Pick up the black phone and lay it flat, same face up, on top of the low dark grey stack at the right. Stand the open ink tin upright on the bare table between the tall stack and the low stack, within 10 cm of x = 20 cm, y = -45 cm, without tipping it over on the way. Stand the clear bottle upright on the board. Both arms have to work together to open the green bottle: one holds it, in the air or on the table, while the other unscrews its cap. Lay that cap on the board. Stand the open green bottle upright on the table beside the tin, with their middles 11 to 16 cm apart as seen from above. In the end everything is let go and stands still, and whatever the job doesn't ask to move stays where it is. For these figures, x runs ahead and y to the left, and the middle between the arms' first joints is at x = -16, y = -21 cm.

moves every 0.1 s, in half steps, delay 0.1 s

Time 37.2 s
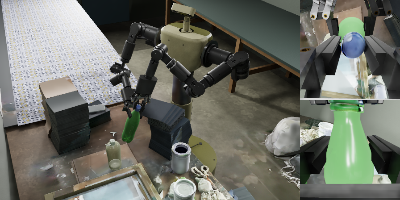C534 R481766596524524406409472470051e458777740 L483754601471596503590526535032e562715588

L501502501530404497490
L501502501531402496490e497504506
L500500503533402497490e500502500
L500498500531402499490
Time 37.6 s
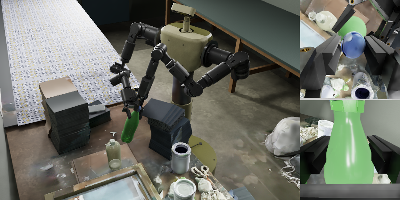C534 R480768596523525406409472470051e458777741 L483754601470595503537509593032e560718592

L500500500533402497490
L499502501533404497490
L500502503533402497490e498504504
L500500500531402496490e502498496
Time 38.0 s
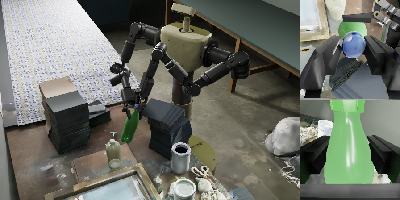C534 R480768596523525406409472470051e458777741 L483754601470595503461485591032e558721596

L500498500517448498490
L501496501503492500490
L501496501e510486478
L501496501e513482472
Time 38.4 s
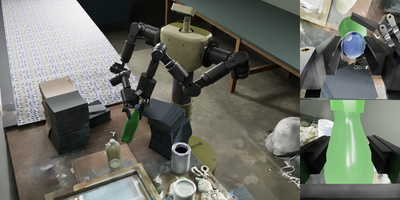C534 R480769596523526406409472470051e458777741 L483754601470595503434477571032e558720595

L503494500
L501496499
Re490496501 L500496500
Re490496501 L501496499e509486483
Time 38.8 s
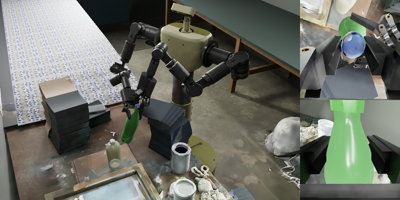C534 R480768596523525406409472470051e458777741 L483753601470595503434477571032e560718592

L503496500e511484479
L501496501
hold
hold
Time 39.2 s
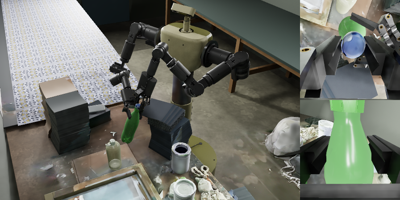C534 R480768596523525406409472470051e457777741 L484752601470595503434477571032e561716589

hold
hold
hold
L503490500e500494500
L508472500e499482499
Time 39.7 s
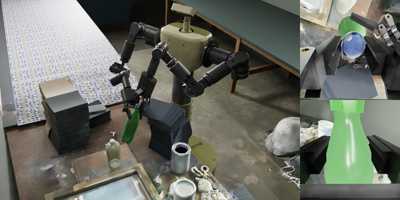C534 R480768596523525406409472470051e457777741 L484752601470595503434477571032e561716589

L510468499e499480499
L506484497e500490500
L501496499
hold
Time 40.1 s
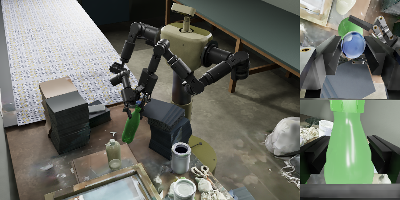C534 R481768596524525406409472469051e457777741 L485747601469595503434476571032e561713589

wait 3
R499500501e500500500
R490500504502500496490e507504502
R477502507502502493490e520510504
R465504513502504487490e529514506
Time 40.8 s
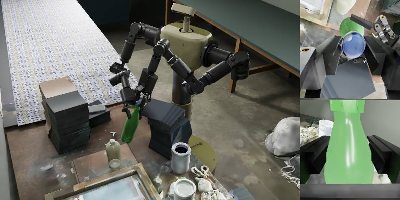C534 R479768596524526406409473470051e458778741 L485747601469595503434476571032e561713589

R458508519502504485490e538518509
R446510524501506483490e545518511
R440516535501508480490e550520514
R435522548501508480490e555520515
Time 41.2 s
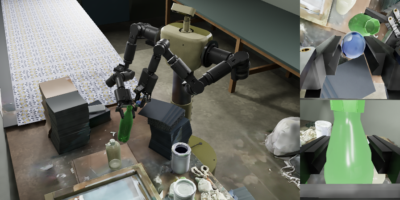C534 R468770601523524406405483473051e466781743 L485747601469595503434476571032e561713589

R431528558501508480490e556518517
R427534572498508480490e560516518
R424538583496510484490e560514521
R429542594496512484490e561512525
